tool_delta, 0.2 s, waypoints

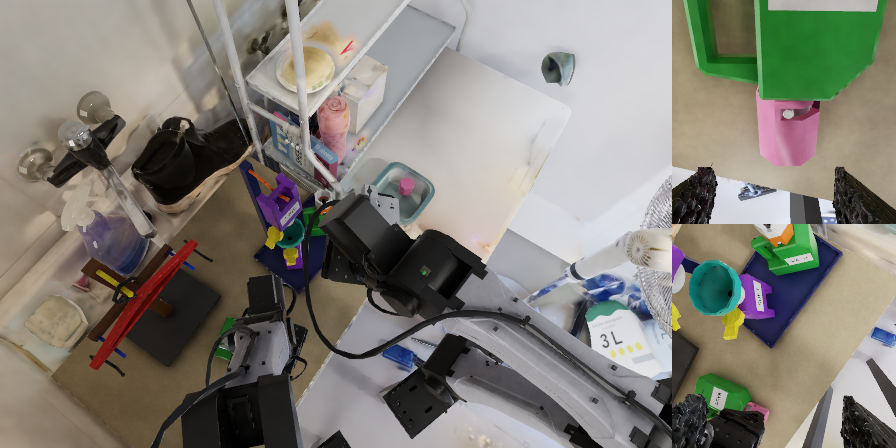R 23 640 218, -25 88 41, 95 30 -4, 66. L -96 856 89, 1 100 -2, 32 1 95, 58. Camera 987, 0 92 39, 100 0 0

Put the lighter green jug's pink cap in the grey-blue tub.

R498503502506483476499 L512513526496503499501
